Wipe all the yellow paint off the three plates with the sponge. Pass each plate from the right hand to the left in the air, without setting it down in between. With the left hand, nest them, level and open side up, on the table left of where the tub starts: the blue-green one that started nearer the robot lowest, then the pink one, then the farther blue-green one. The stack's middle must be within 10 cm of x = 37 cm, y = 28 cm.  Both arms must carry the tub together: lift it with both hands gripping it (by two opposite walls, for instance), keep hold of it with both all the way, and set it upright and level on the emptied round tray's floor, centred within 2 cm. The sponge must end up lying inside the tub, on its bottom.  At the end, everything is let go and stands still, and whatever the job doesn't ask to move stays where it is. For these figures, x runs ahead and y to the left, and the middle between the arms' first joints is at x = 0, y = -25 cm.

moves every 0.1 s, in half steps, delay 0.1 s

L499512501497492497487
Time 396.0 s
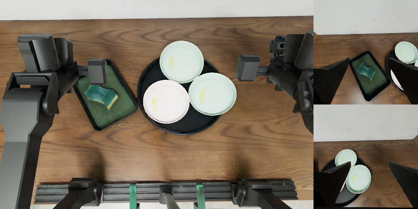C571 R568618329500568573600500500086 L445622328499567575600504498086

L499524501496484496488
L496554504490464491500
L493574507487448485500
L492594506482436481500
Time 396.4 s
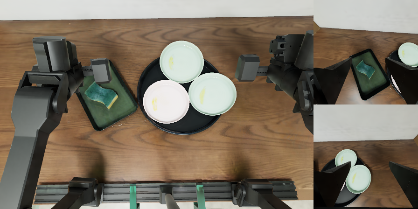C571 R568618329500568573600500500086 L444632329487572568598499519074

L492602506482432481500
L493606507479430481500
L492606506479430481500
L492604506481428480500
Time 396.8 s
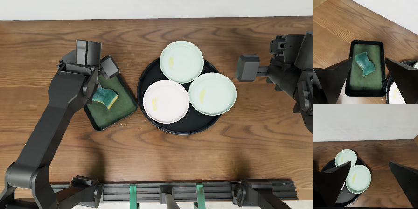C571 R568618329500568573600500500086 L442650330470582549581495558074

L495604506482428481500
L496596507482434484500
L496588507484440485500
L496560504489458488500
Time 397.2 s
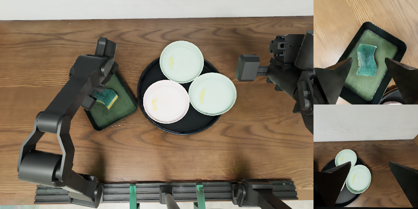C571 R568618329500568573600500500086 L439673330462591517540500592074

L500538503494472492500
L500516503497488497500
L500506503
hold
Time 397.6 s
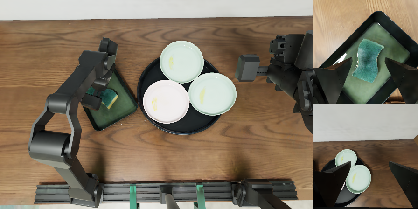C571 R568618329500568573600500500086 L439678330463592509528501596074

hold
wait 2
L500512500
L500524500
L500546500
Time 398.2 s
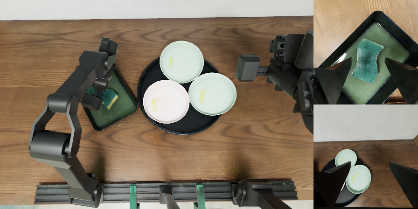C571 R568618329500568573600500500086 L439680330463592510528501596074

L500558500
L500548500
L500532500
L499516501
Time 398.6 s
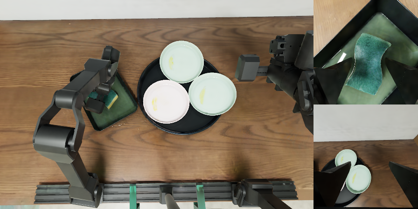C571 R568618329500568573600500500086 L439689330463592510528501596074

L499508499
hold
hold
L500502500499500499460
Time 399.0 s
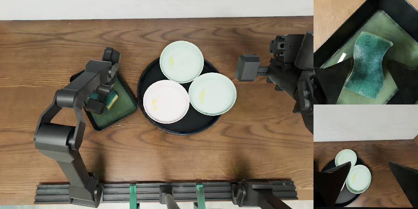C571 R568618329500568573600500500086 L438690330463592510528501596074

L500500500500500500460
L500500500500500500460
L501500499500500500460
L500498500500500500460
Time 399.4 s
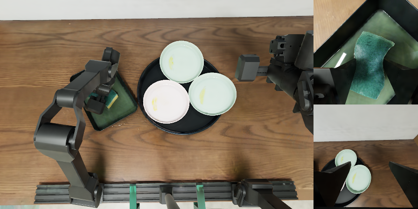C571 R568618329500568573600500500086 L438690330463592509528502596050

L501500501500500500460
L500484500
L500468500
L501432501
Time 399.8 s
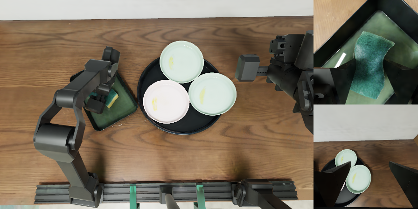C571 R568618329500568573600500500086 L438688330463592510528501596050

L504406501500502500490
L535418515504520501490
L564446528504536504490
L597476545506556505490
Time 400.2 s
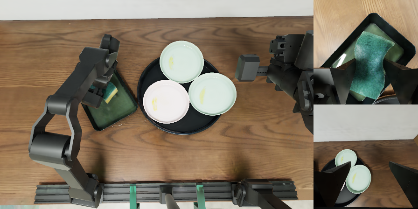C571 R568618329500568573600500500086 L443674332463592514536500593050

L615490555507566507490
L626496560507572507490
L628496562509572508490
L626496557509572508490
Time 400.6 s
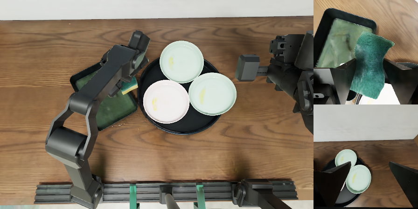C571 R568618329500568573600500500086 L470671345473589536578498563050

L628496559509572508490
L628496559509570508490
L628494559509572508490
L626496557509572508490
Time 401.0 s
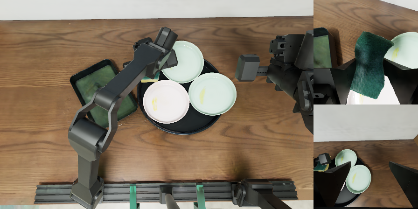C571 R568618329500568573600500500086 L494671355488587549597500524050

L628494559509572508490
L613504551509562508490
L596512543507554507490
L555528523504530504490
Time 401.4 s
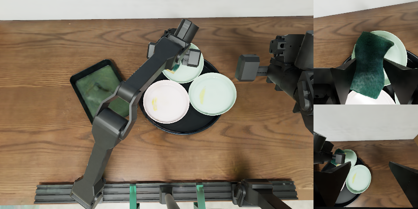C571 R568618329500568573600500500086 L520673366511584554596505473050

L522532512501512501490
L503524503
L500510500
hold
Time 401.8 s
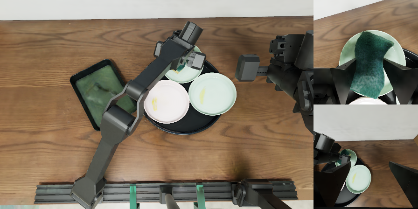C571 R568618329500568573600500500086 L523677367514584553595505468050

hold
hold
L500510503500506503490
L503518506500512503490
L503532506500510503490
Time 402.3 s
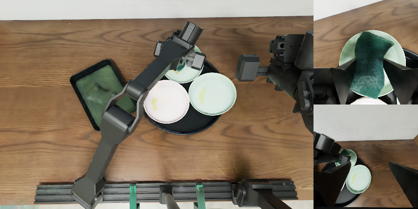C571 R568618329500568573600500500086 L523679367515583553593506464050

L502540507499506501490
L500534506
L500524506
L504512504503524506490
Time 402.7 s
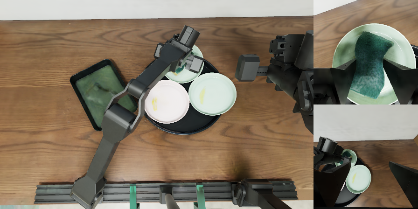C571 R568618329500568573600500500086 L524685368516584552592506462050

L507506504503548511490
L506506503502562515490
L509502502501562514490
L501504499500512503490
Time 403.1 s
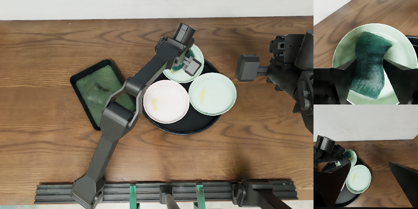C571 R568618329500568573600500500086 L525685368529585545571513431050

L494504497497464492490
L490508493495412479490
L484508491495388476490
L485508489495402479490
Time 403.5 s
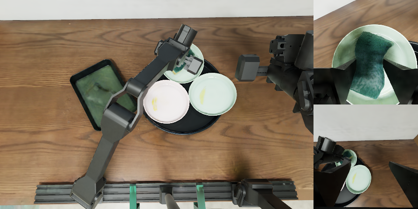C571 R568618329500568573600500500086 L524685369513583555596504472050

L490508491496428483490
L497504497499490499490
L502502504502536510490
L507504507502586521490
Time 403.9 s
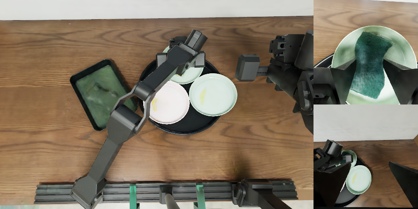C571 R568618329500568573600500500086 L522685368503583556600500494050

L513504509504610525490
L513502506504598522490
L509504502502574518490
L501504499499510504490
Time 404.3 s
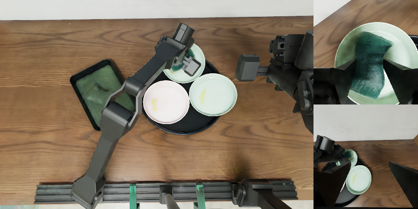C571 R568618329500568573600500500086 L525685368529585545572513431050

L493506496497462492490
L491508495496438486490
L490506496496438486490
L491492495498464493490
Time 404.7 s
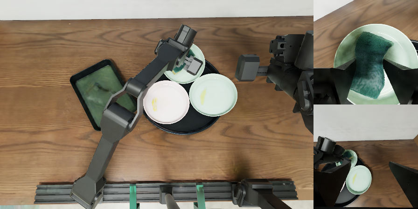C571 R568618329500568573600500500086 L525685368521584551587508452050

L495476493497488497490
L502450483499504501490
L507426474500506500490
L533444449497528497490
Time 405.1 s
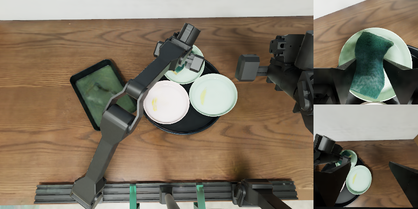C571 R568618329500568573600500500086 L524676366517584552591506460050

L557474428496550496490
L576498410494566495490
L583502402494572495490
L586498399494574495490
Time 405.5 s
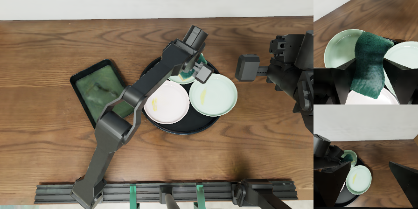C571 R568618329500568573600500500086 L538673349539585537569500427050

L587500398494574495490
L573508410496564496490
L563516425496556496490
L536528457497532497490
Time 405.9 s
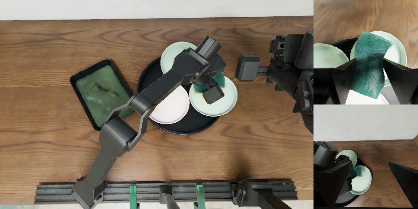C571 R568618329500568573600500500086 L553674330554584511529494405050

L516534482499514499490
L501524499
L499510499
hold
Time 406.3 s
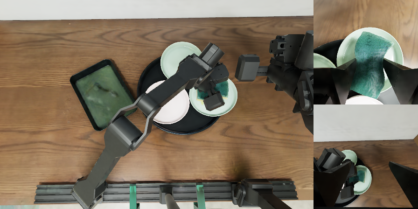C571 R568618329500568573600500500086 L554678327555583507523493403050

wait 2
L506510497
L513518495500502500490
L513530495
L511538497
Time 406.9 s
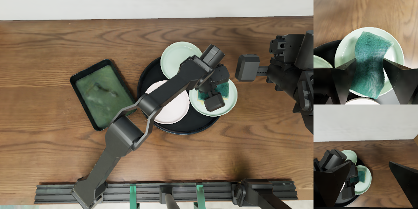C571 R568618329500568573600500500086 L556680326555583507522493403050

L507534498
L506526497
L503514506501506501490
L501506511503510500490
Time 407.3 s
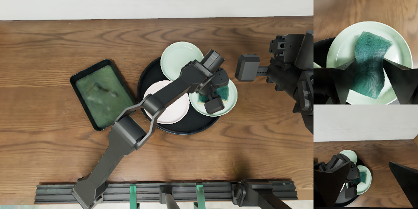C571 R568618329500568573600500500086 L557685326555583507522494403050

L501504514503512500490
L499504516501512501490
L500502503500502500490
L498504490497492500490
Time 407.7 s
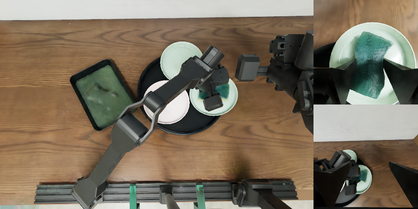C571 R568618329500568573600500500086 L557685328556583504514495401050

L498506479494482500490
L499504472493478502490
L502504474496480502490
L500508479496486502490
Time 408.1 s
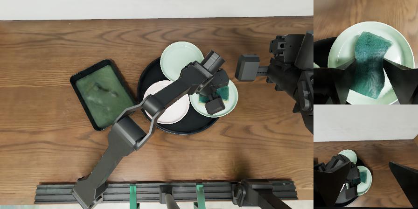C571 R568618329500568573600500500086 L557685325555583509528492404050

L498506496499498501490
L497506506499508501490
L499502518503516500490
L498504526504522501490
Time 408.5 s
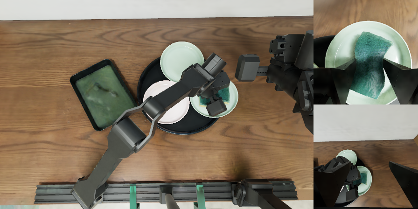C571 R568618329500568573600500500086 L557685325555583507524492403050

L500504524504520501490
L501504517504516501490
L499504501500502500490
L498506490497492500490
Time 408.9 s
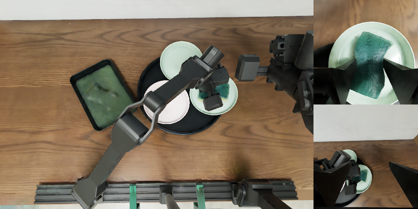C571 R568618329500568573600500500086 L557685329556583504514495401050

L498506485496488502490
L498504485496488502490
L494492489496492502490
L493476496
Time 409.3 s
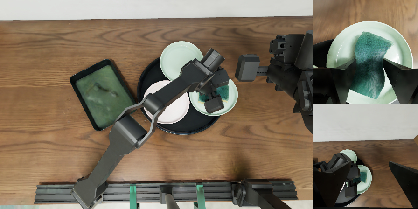C571 R568618329500568573600500500086 L557685326555583506522493403050

L481448497
L472426499501498501490
L437448495502496507490
L408476492502492510490
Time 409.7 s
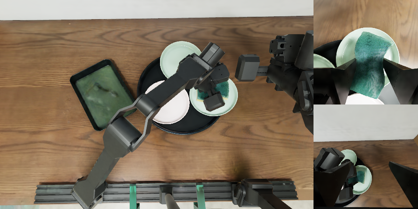C571 R568618329500568573600500500086 L551673326554584507523494403050

L380502486501490514490
L369506484501490517490
L369504481502490518490
L369504481502490518490
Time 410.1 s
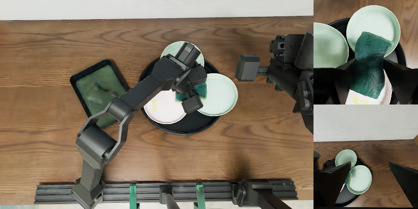C571 R568618329500568573600500500086 L526673323544589511530497405050

L397522485501492514490
L426540490500494508490
L464544495
L489540498
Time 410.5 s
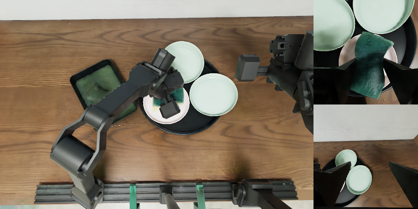C571 R568618329500568573600500500086 L510679321537592514535500406050

L500520500
L499510499
hold
hold
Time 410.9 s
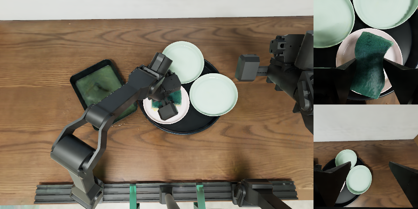C571 R568618329500568573600500500086 L510682320537592514534500406050

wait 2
L501512499
L506522497501502501490
L504532498
L501538499
L500532500
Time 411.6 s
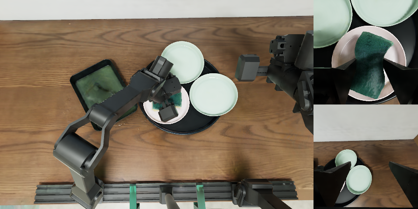C571 R568618329500568573600500500086 L511687320537592514533501406050

L499526501
L499512507500506500490
L501504511500512500490
L499504513499514501490
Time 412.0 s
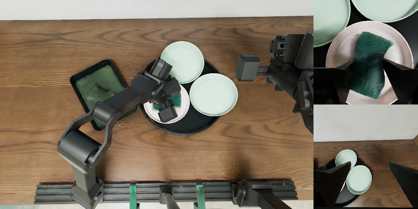C571 R568618329500568573600500500086 L511689321538591514531501405050

L498504514499512501490
L500504503500502500490
L500504492500492500490
L500504479499482501490
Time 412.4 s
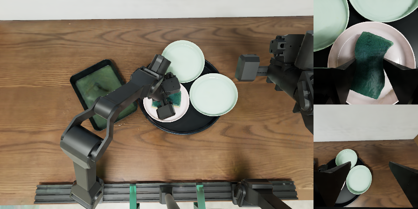C571 R568618329500568573600500500086 L510690322539591512526501403050

L501504472497476500490
L502506474497480500490
L500506479497484500490
L500502494500498500490
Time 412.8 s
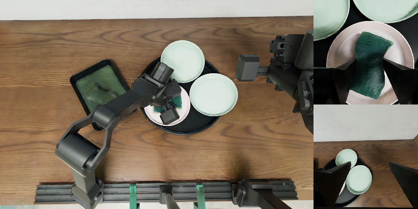C571 R568618329500568573600500500086 L511690318537592517540501408050

L497504506499508501490
L495502520499518501490
L496502526501522501490
L495502523501520501490
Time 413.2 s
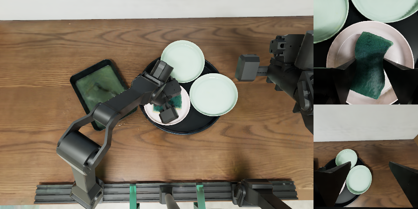C571 R568618329500568573600500500086 L511689320538592514533501406050

L498502517501516501490
L500504503499502501490
L500504492497492500490
L501504484497486500490
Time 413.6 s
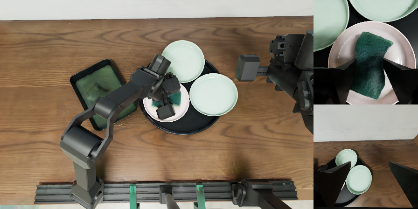C571 R568618329500568573600500500086 L510690322538592512528501404050

L501504482499486501490
L499502489500492500490
L498504496
L499504499
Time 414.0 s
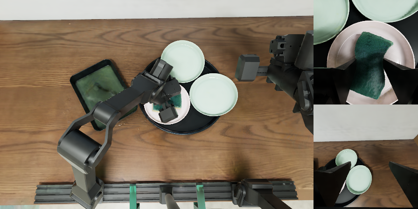C571 R568618329500568573600500500086 L511690320538591514533501406050

hold
L497504497
L497504497
hold
hold
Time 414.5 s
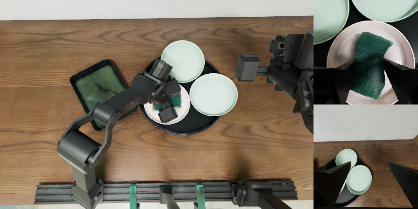C571 R568618329500568573600500500086 L511690320538591514533501406050

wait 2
R500500500500500500460 L500486500
R500500500500500500460 L499470499
R501508499496502502460 L496434502500498500490
R503516497494502503473 L494406503501496499490
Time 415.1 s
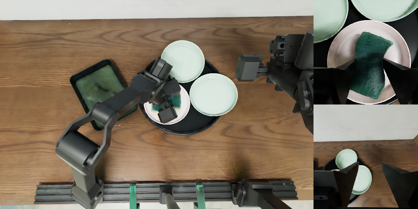C571 R568618329500568573600501500029 L510685319537592513534500406050

R504536493486506506495 L462416509501474499490
R504552490479510508500 L430444512501454499490
R505572486471514514500 L399476516500436500490
R508586483464516516500 L388492517500430500490
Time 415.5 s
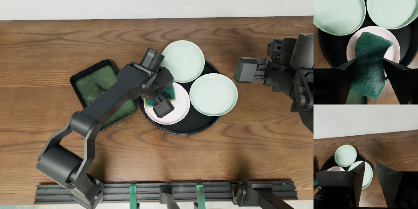C571 R570628328500577563600506493023 L498673322531592522557501418050

R509594481461518516500 L382496517501426499490
R509596481460518518500 L381496519501426499490
R507598480461518519500 L381496519501426499490
R507598480461518519500 L379496517501424499490
